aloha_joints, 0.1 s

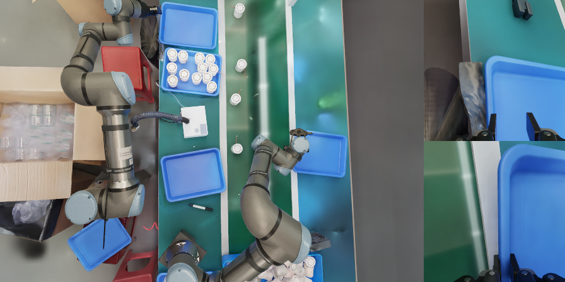R joints -87 -150 -78 -31 70 -31, 788 -418 61, 20 -34 -92, 48 -78 40, 13. L joints -47 -168 -44 -29 58 -6, 884 662 99, 66 -12 -74, 44 -74 52, 35. Camera 377 51 1242, 12 -5 -99, 62 -78 12
[-0.827, -2.928, -0.772, -0.514, 1.006, -0.099, 0.40, -1.525, -2.617, -1.363, -0.532, 1.217, -0.546, 0.15]

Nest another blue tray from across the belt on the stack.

[-0.827, -2.928, -0.772, -0.514, 1.006, -0.099, 0.40, -1.525, -2.606, -1.367, -0.537, 1.216, -0.546, 0.00]
